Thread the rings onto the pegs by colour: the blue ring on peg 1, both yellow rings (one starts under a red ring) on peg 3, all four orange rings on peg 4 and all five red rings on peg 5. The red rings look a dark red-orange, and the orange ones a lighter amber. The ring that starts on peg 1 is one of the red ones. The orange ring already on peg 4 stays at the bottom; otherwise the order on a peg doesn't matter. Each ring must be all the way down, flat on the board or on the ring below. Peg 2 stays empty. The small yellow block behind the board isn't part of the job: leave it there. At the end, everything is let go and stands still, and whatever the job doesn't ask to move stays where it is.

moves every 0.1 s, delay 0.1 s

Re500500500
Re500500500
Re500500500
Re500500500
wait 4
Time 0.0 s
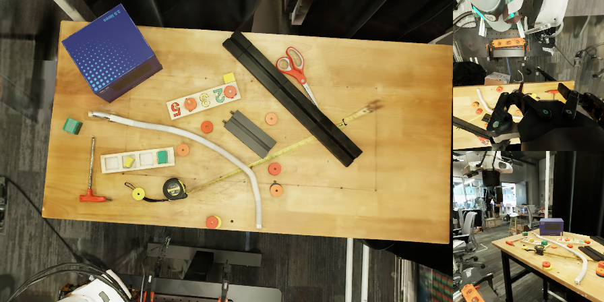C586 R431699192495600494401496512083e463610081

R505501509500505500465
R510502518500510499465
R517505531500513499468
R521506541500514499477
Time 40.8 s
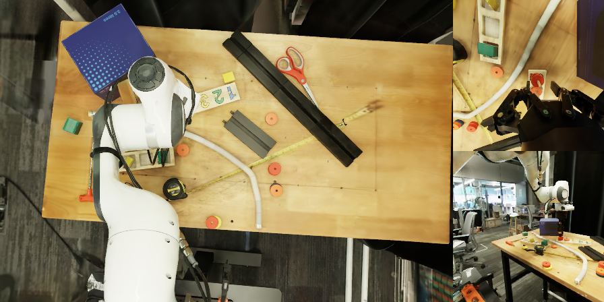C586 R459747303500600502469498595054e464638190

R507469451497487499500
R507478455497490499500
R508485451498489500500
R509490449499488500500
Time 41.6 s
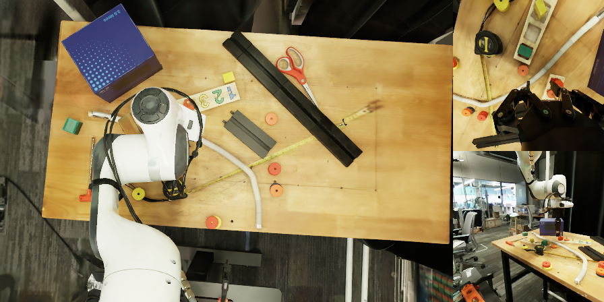C586 R462741285499600499451500587054e466623178

R506512462501485499500
R506515469500489499500
R506513477500493499500
R505506485501496498500
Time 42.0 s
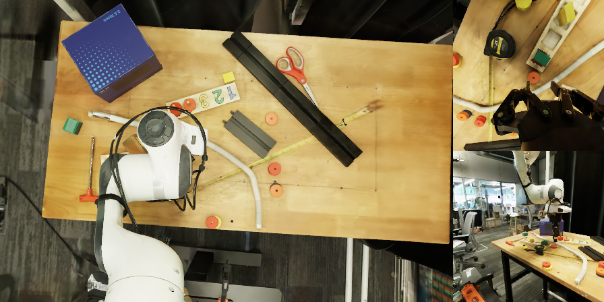C586 R463749275499600499441500581054e467620175

R504504492501497498500
R504503495
R504503498
R504501499
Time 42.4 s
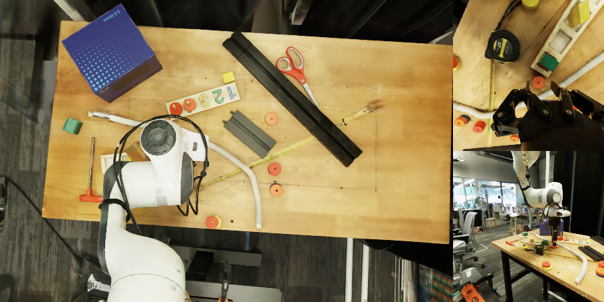C586 R463752272499600500440500580054e467620175

R504502501
R504503501
R504504501
R504502501
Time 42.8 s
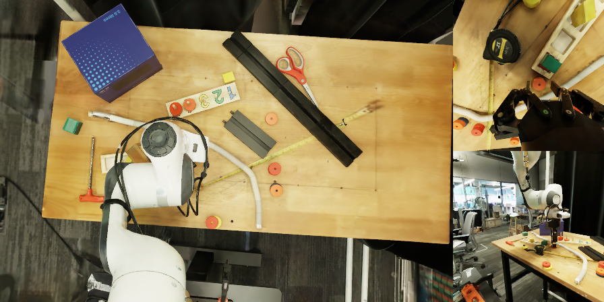C586 R463755272499600500440500580054e467621175

R504501502
R504501502
R505499502
R505498502
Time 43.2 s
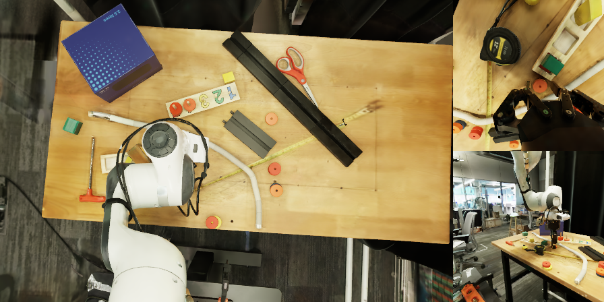C586 R463757272499600500440500580054e467621176

R505496502
R505495502
R505495502
R505495502
R505495502
R505495502
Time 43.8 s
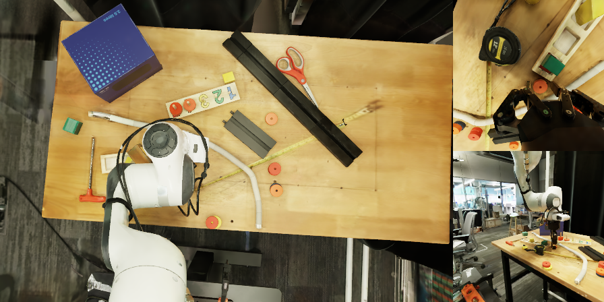C586 R463757272499600500440500580054e467622177

R504495502
R503495502
R502495502
R501495502
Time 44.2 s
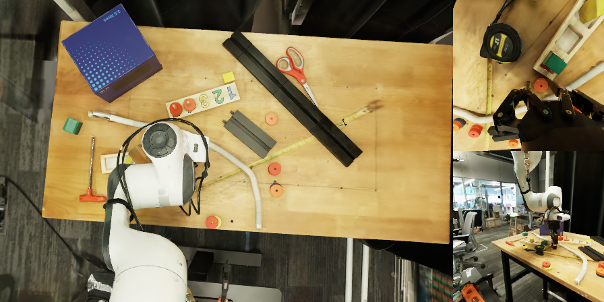C586 R464757272500600500438500579054e467622177

R500496501
R500497499
R500498498
R499499498
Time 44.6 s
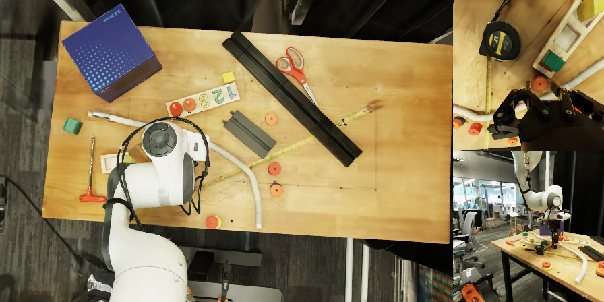C586 R464756273500600501438500579054e467621176

R499500497
R499500497
R499500497
R499500498
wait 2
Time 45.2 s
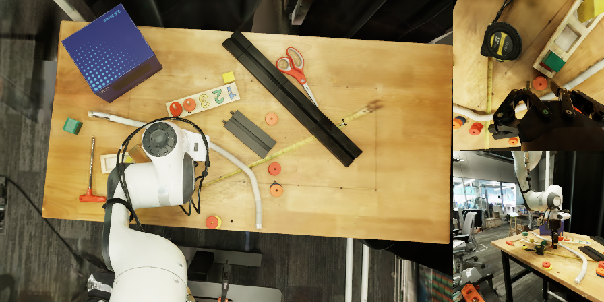C586 R464756272500600500438500579054e467621176

hold
hold
R500500500500500500460
R500500500500500500460
R500500500500500500460
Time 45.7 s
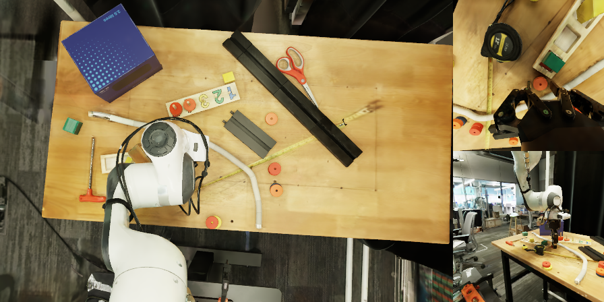C586 R464756272500600500439500579046e467621176

R500500500500500500460
R500500500500500500464
R500500500500500500464
R500500500500500500464
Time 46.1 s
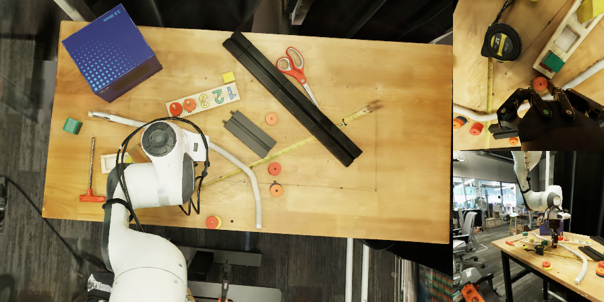C586 R464756272500600500439500579036e467621176

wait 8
R500496499
R500492499
R500485499
R500478499
R502471511500505500490
R503467524500510501490
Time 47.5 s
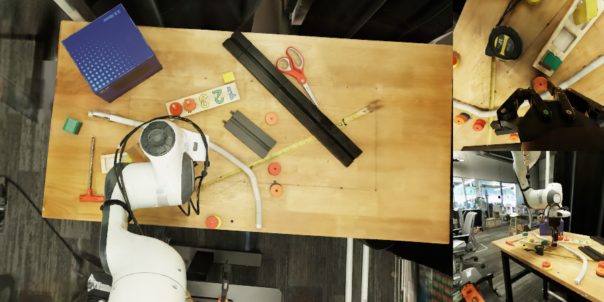C586 R464753272501600500439501579036e467620175

R505463540500514501490
R507462551500516501490
R507469555500516501490
R505479557500515502490
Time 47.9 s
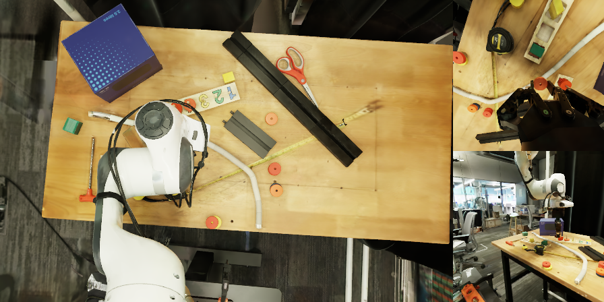C586 R466739281502600500449501586036e467619174

R503491554500513502490
R502505550500512502490
R501513545499510502490
R500518539499509502490
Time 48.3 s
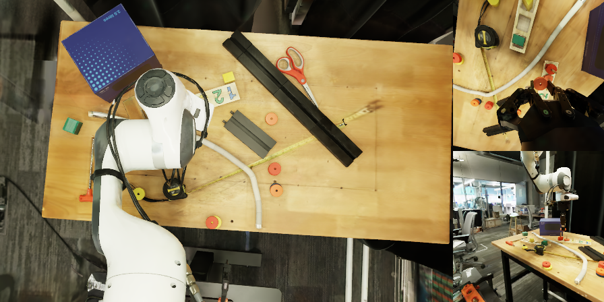C586 R468732293502600500461501592036e467625179

R500518535500508502490
R499516530500506502490
R499515524500504502490
R498515519500502502490
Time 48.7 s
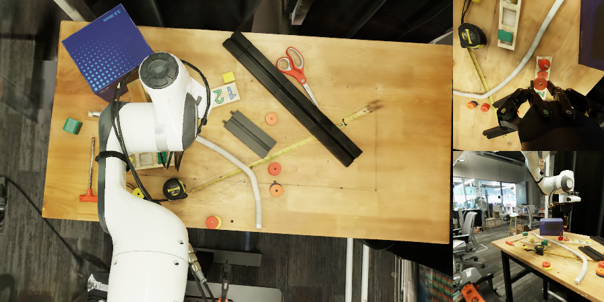C586 R469735300502600500468501595036e467631185

R497516516
R497517513
R497517512
R498515511
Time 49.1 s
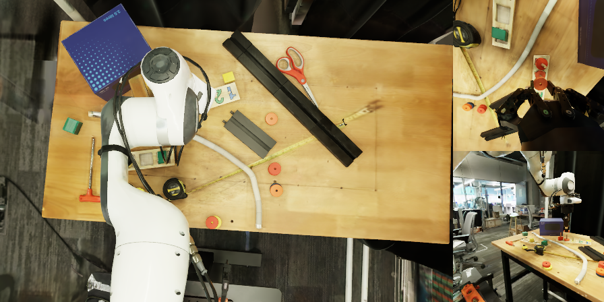C586 R469737303502600500469501595036e467635188

R498512510
R498510509
R497509508
R497508508
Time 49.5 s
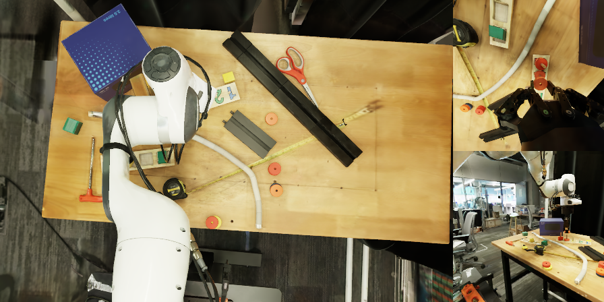C586 R470739303502600499469501595036e467636189

R498507507
R499506505
R500503503
hold
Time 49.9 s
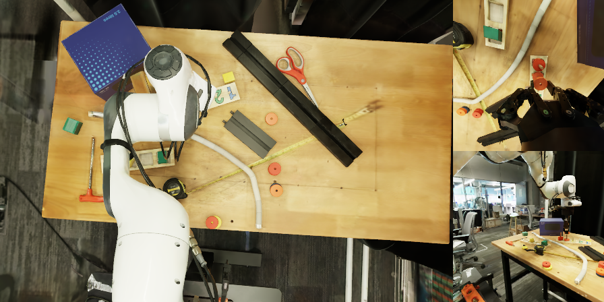C586 R469740305501600500470500595036e466638190

hold
R500498499
R500499498
R500499498
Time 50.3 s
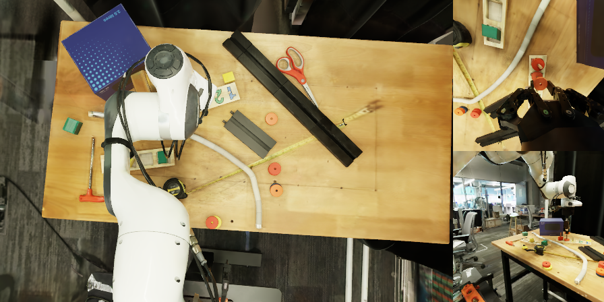C586 R469741306500600500469500595036e466639191

R500499498
R500499498
R500499498
R500499498
R500499498
R500499498
R500499498
R500499498
R500499498
R500499498
R500499498
R500499498
R500499498
R500500498
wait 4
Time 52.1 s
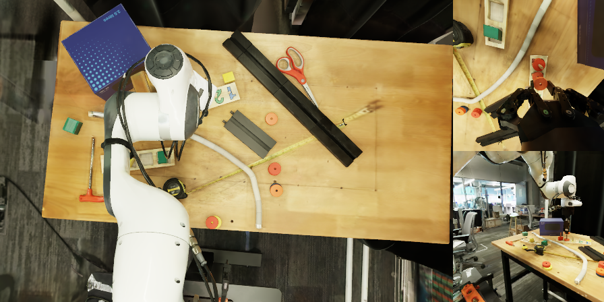C586 R469741305500600500469501595036e466639190

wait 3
R499500500
hold
R499501500
hold
hold
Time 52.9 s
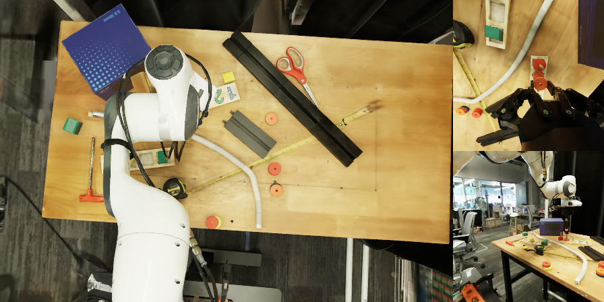C586 R469741305500600499469501595036e466638190

hold
R499501501
R499502501
R499502501
R499502501
R499502501
R499501502
R499501501
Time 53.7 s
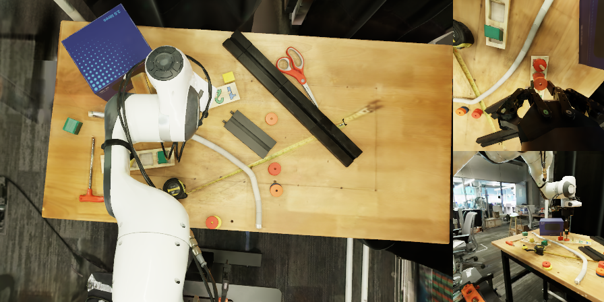C586 R469741305500600499469501595036e466638190

R499501501
R499502501
R499502501
R499502501
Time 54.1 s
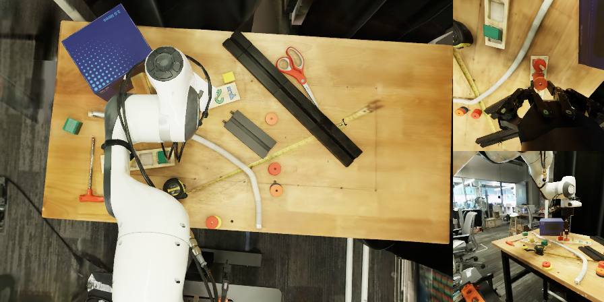C586 R469741305500600500469500595036e466638190

R500502501
R500502501
R500502501
R500502501
R500503501
R500503501
R500503501
R500503501
R500503501
R500503502
R500503502
R500502502
R500502502
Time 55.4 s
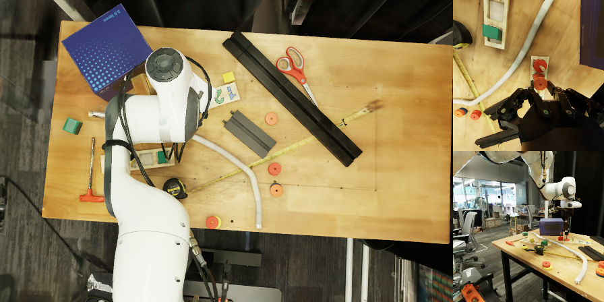C586 R469743304500600500469500595036e466638190

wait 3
R500501502
hold
R500501502
R500502501
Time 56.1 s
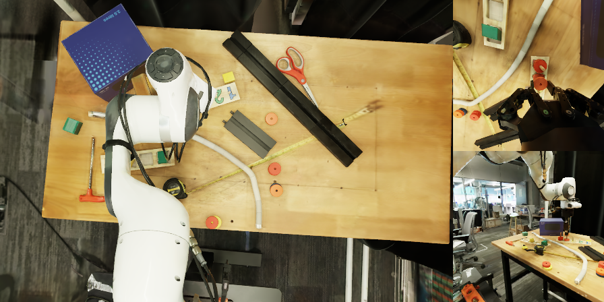C586 R469743305500600500469500595036e466639191

R500503501
R500504500
R500504500
R500505500
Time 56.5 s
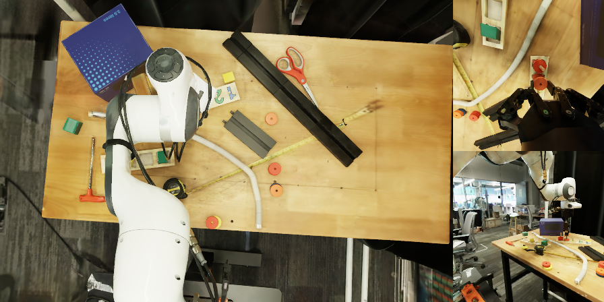C586 R469744305500600500469500595036e466639191

R500504500
R500505500
R500506500
R500505500
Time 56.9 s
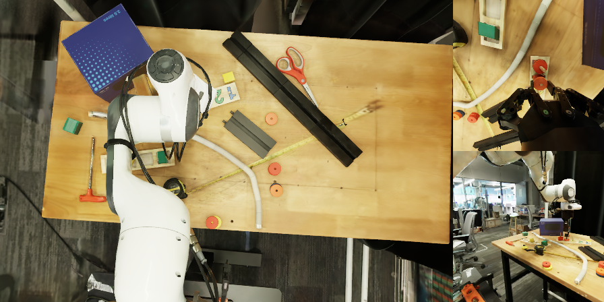C586 R469745305500600500469500595036e466640191

R500506499
R500507499
R500505499
R500506499
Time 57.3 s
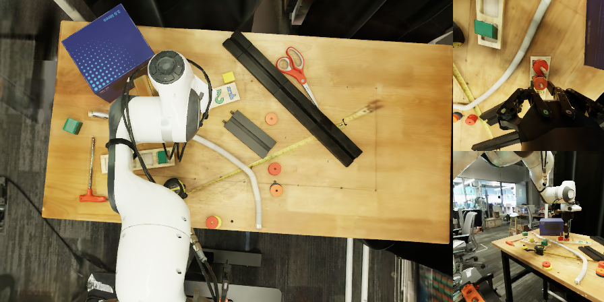C586 R469748305500600500469500595036e466641192

R500507499
R500505499
R501505499
R501504499
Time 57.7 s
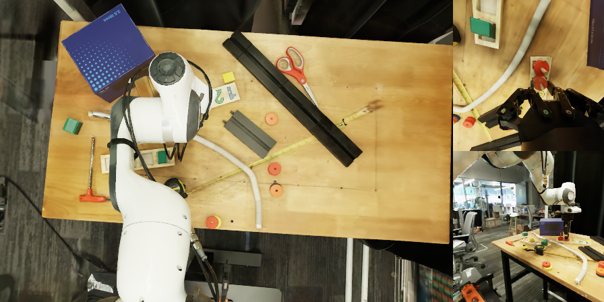C586 R469750305500600500469500595036e466642192

R500502499
R500502499
R501502499
R501502499
R501502499
R500502499
R500502499
R501502499
R501500499500500500518
R500498499500500500518
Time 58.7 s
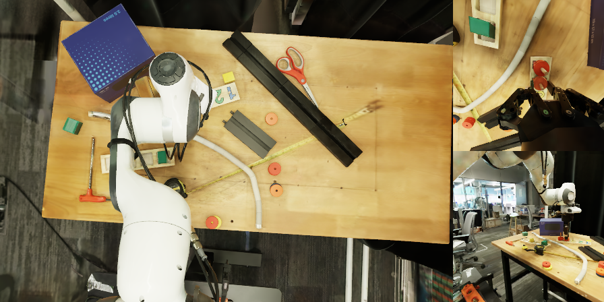C586 R469750305500600500469500595036e466642193

R500489499500500500518
R500479498500500500512
R501469498
R500460497
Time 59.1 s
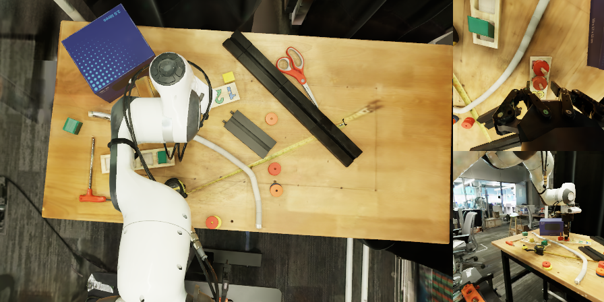C586 R469750306500600500469500595054e466642192

R515461493
R529466488
R540472485497500500500
R547480482496499500500
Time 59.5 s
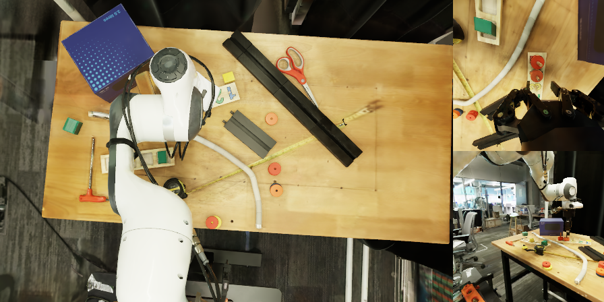C586 R472743307501600503470498595054e468640191

R549485480496499501500
R548487479497498501500
R537488481497498501500
R536488480497498501500
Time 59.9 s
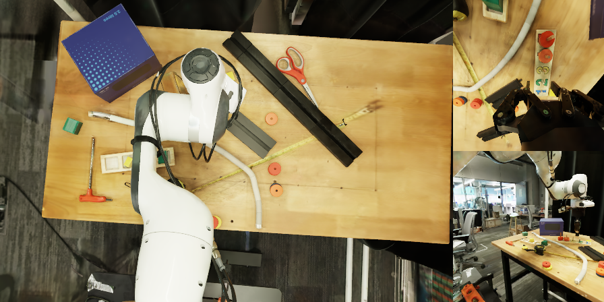C586 R487741306501600502472498596054e473639190

R536489480497497501500
R541490479497497501500
R534490480497498501500
R536492480498498501500
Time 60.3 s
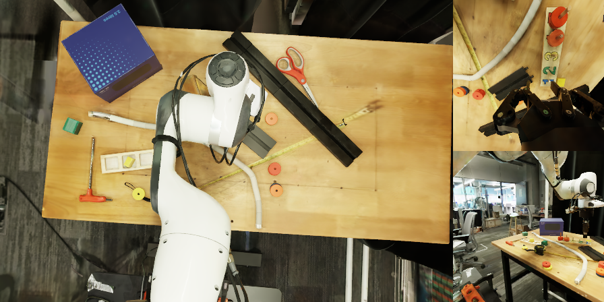C586 R498741304501600502471499596054e476639190

R537493481498498501500
R541495481498497501500
R534494484498497501500
R533497485498498502500
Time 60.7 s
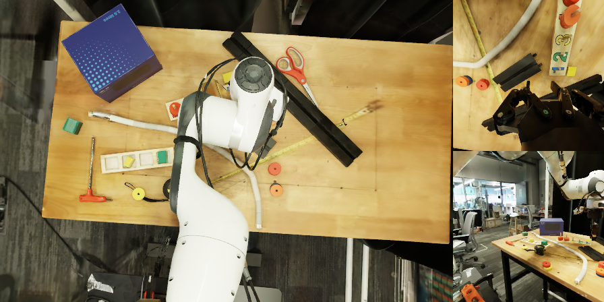C586 R510742301501600501471499596054e481639189

R529499487498498501500
R527500489498498501500
R524500491499497501500
R520499493499497501500
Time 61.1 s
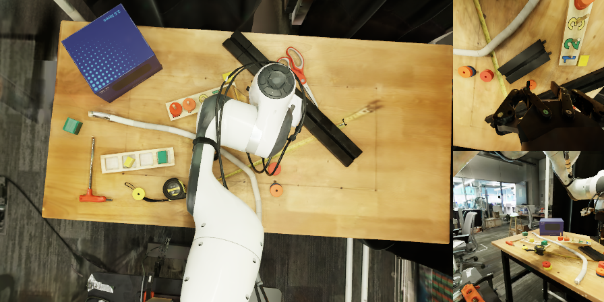C586 R520743298501600501472500596054e484639188

R514497496
R512497498
R510497500
R511497500
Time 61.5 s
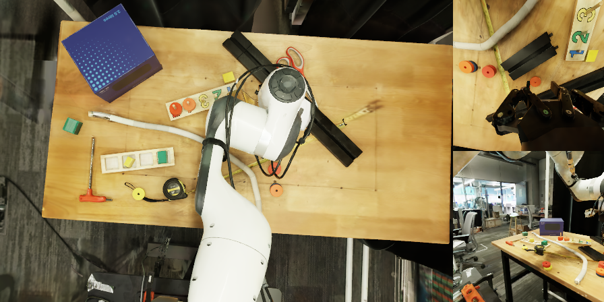C586 R525745296501600500471500596054e486640188

R512497500
R512498500
R512498500
R510497501
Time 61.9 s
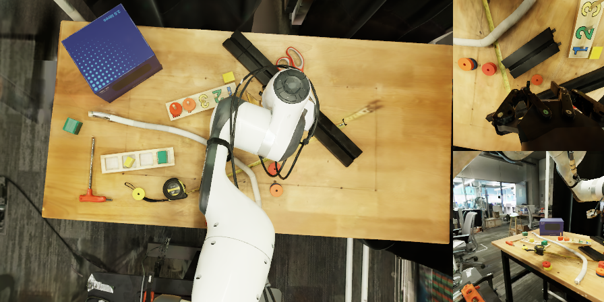C586 R527746295501600500471501596054e487641188

R507496501
R505494502
R504493502
R504493502
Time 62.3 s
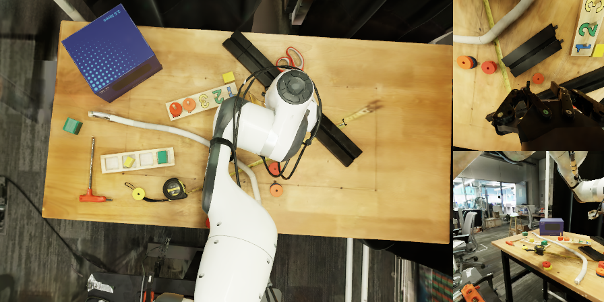C586 R528746295501600500471501596054e488641188

R503494501
R503495500
R502496499
R500498498
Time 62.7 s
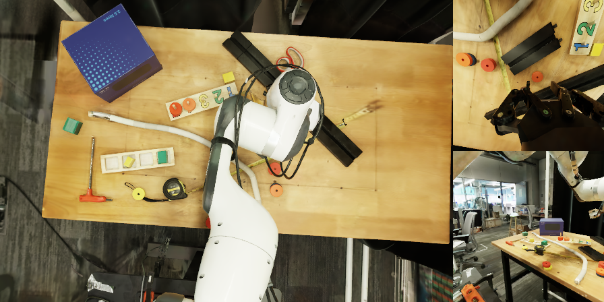C586 R529745296501600501470499595054e488641188

R499499497
R499500497
R499500498
hold
